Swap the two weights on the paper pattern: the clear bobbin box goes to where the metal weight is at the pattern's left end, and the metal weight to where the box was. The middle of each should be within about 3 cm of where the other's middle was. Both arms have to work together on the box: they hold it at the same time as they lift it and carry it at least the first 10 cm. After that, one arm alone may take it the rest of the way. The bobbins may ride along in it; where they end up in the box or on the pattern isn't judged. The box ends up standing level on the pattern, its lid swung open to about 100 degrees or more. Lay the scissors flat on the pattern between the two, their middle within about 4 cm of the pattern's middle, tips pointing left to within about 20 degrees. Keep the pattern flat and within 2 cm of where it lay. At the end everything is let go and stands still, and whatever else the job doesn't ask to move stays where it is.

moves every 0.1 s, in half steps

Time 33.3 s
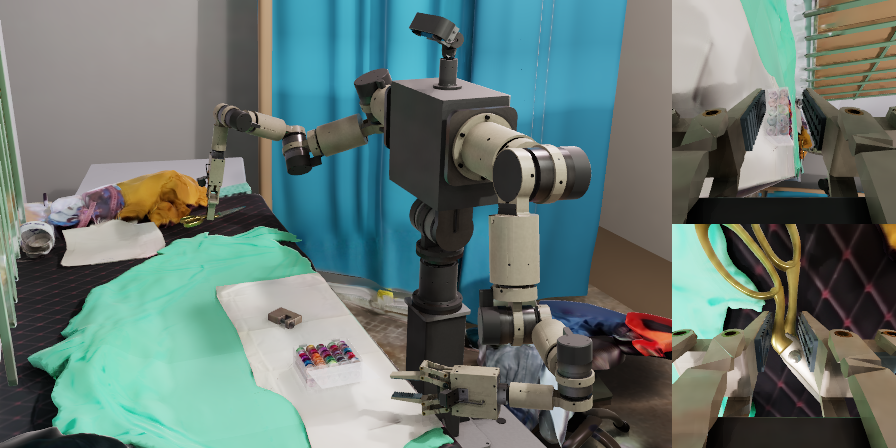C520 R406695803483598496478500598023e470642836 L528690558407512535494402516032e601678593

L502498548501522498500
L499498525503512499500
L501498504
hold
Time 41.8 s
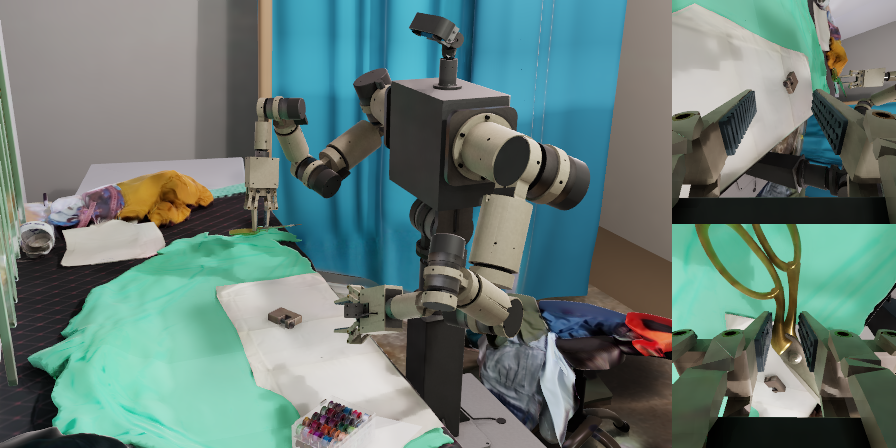C520 R453678727496595469593515535023e483651782 L501671593452548574505418557048e577662575

R553502402488544487490e538508459 L442484632453552519500
R552504404487542489490e534506464 L449482635449552522500
R545510416490534492490 L459478632448550526500
R541514423494524494490 L466476628449548528500
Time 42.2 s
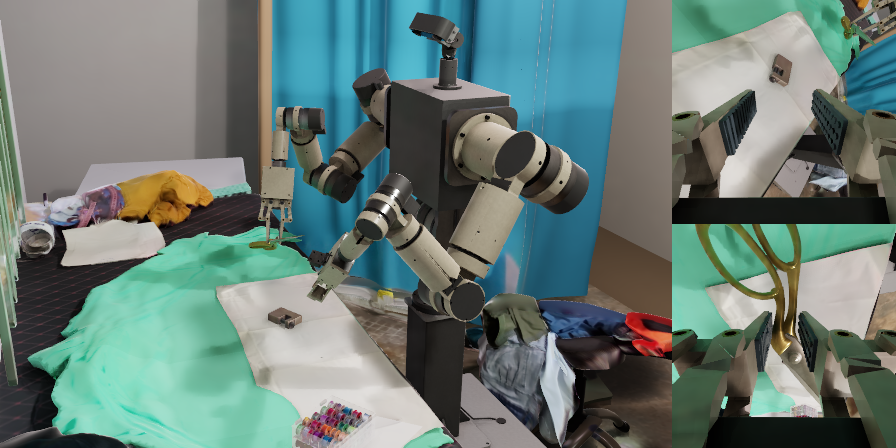C520 R463679707493593463599509505022e491652773 L491668621469569565543449574048e559656582

R537516426496520494490 L475474627449546530500
R537518426496518494490e515494482 L482472625446544532500
R536520430496516494490e509492486 L488470627445544535500
R530520434497514497490 L492468627444544537500
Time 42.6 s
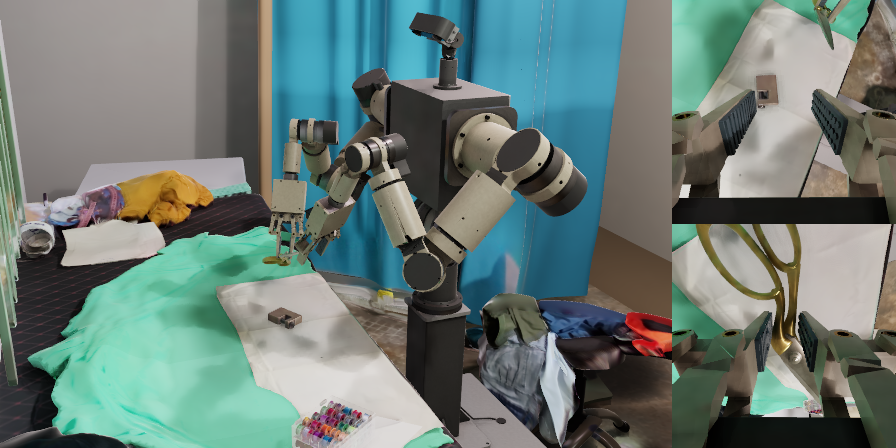C520 R471683691492591460599505491022e495651768 L487662648468585542575495566048e543647595

R525514449497510497490 L492468627444544537500
R519510466498506499490 L492468627444544537500
R508506484e482490508 L484502596461532526500
R501502496e471490515 L475538568475520516500
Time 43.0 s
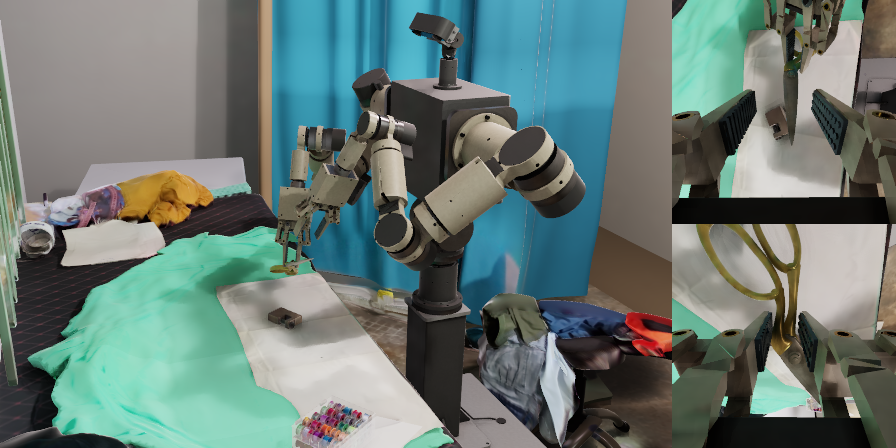C520 R474685685491591459599504488022e496650767 L484660671457587522586532539048e533636610

R497500503 L478548537487508506500
R499498502 L482544515e515538523
L490524503e513532517
Re487494506 L501508503
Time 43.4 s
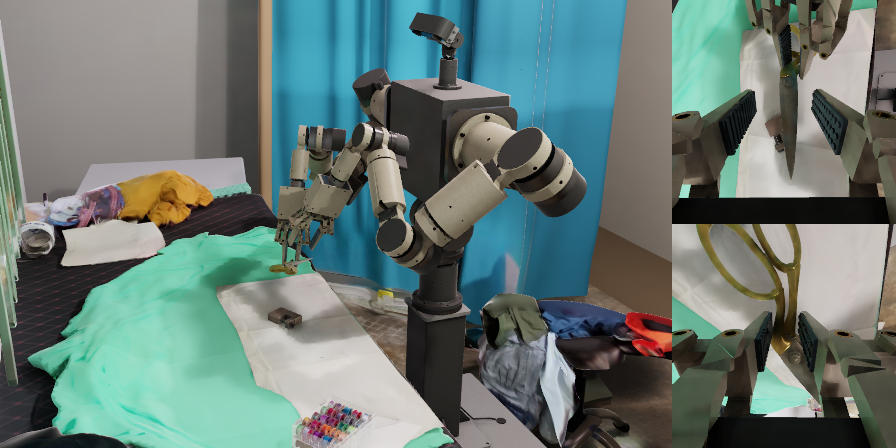C520 R474685685491591459599504487022e495649768 L481667674456588520586535537048e534641615

Re487494506
hold
hold
hold
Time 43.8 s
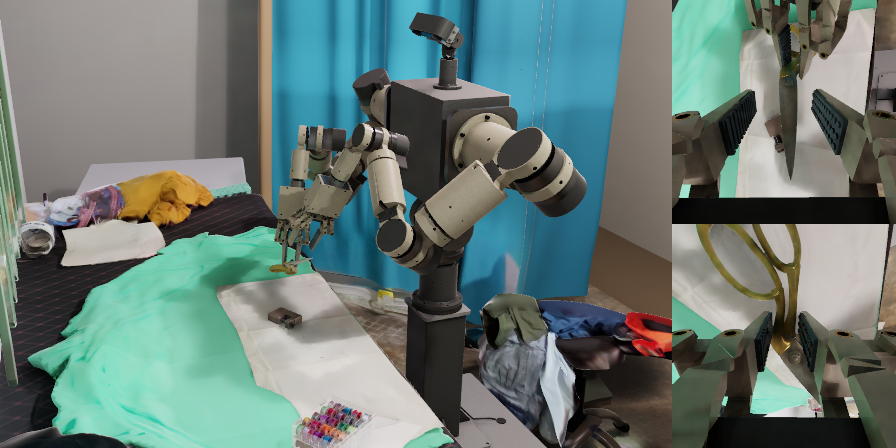C520 R474685685491591460599504487022e494649768 L481667674456588520586535537048e534641615

hold
hold
hold
hold
L497516503501500503500
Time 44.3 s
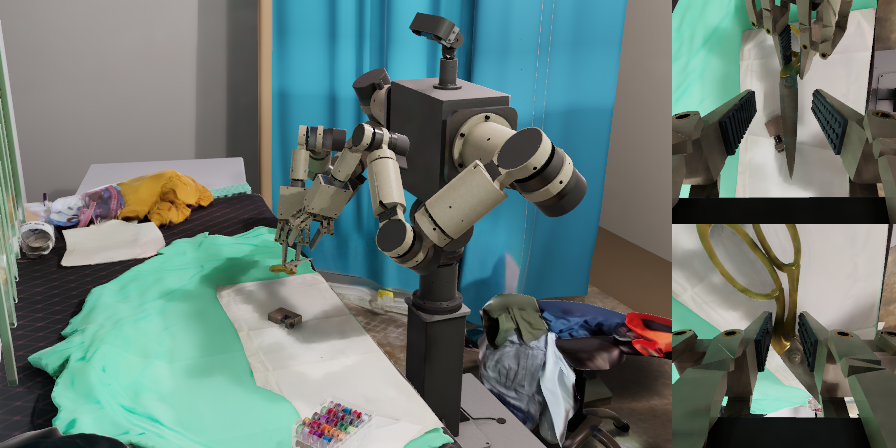C520 R474685685491591460599504487023e493649768 L481668675456587521586535537048e535642615

L491532507
L491542507
L489544507502500501500e525546518
L487540506e527548527
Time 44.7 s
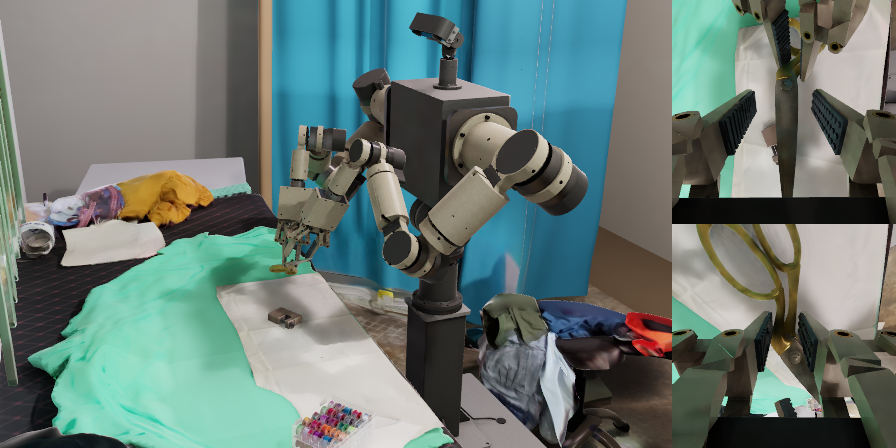C520 R474685685491591460599504487023e493649768 L478676676454586521586536537048e538648616

L490536509
L494518504500500500460
L500504500500500500460
L500500500500500500464
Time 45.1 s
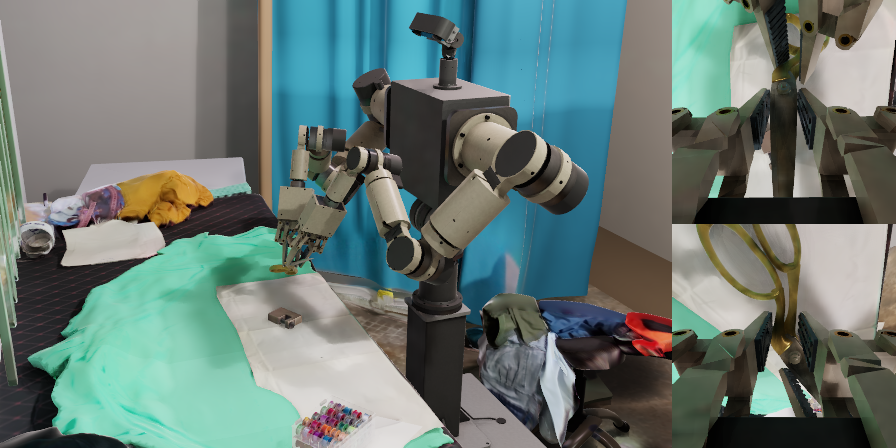C520 R474685685491591460599504488023e493649768 L477679677454586522586536537023e540651617

L500500500500500500478
L500500500500500500478
L500500500500500500478
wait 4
R498500499501500498522
R498500499500500500522
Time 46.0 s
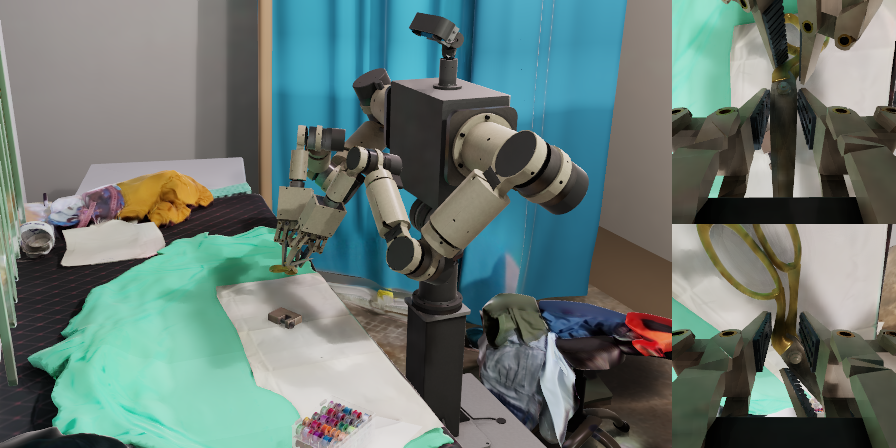C520 R474685685491591460599504487032e493648768 L477679677455586522586536537023e540651617

R500500500500500500519
hold
hold
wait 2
R502482511
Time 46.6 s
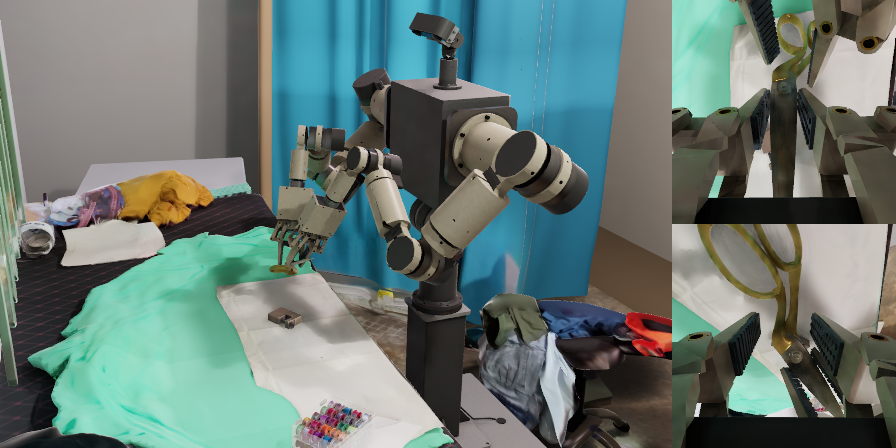C520 R474684685492591460599504487043e492648769 L477680677455586522586536537023e540651618

R504464523
R499452549
R496446571e465496532 Le511514523
R482458598e460510551 L504502482504500499490e521528507
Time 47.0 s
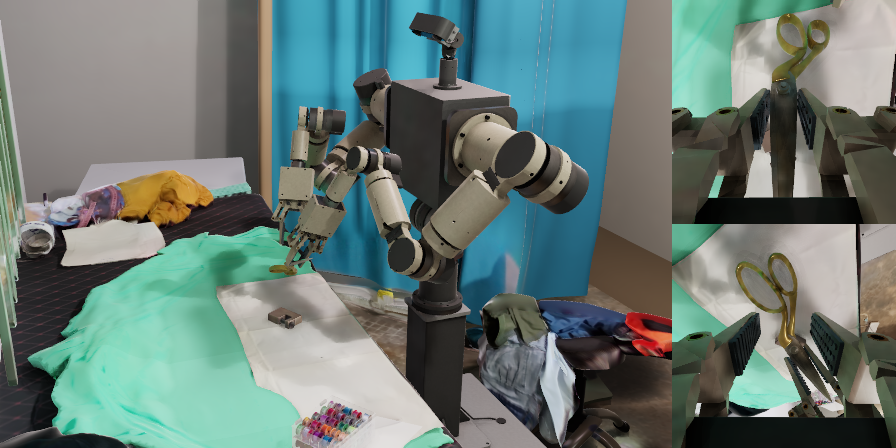C520 R474674698492591460599503487043e488648773 L477679676454586522586536537023e542653618

R467472620 L508504467511500498490
R467480620 L510504431520498497490
R469482616 L514506407527496495490
R478486585 L517510395527494495490e561548431
